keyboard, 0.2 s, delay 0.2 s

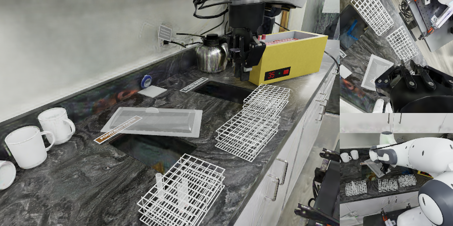R 166 212 551, 2 100 -1, 25 -1 -97, 27. Camera 414, -3 49 87, 100 7 0

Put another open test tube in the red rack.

> a34 f7 s47 q9 x1
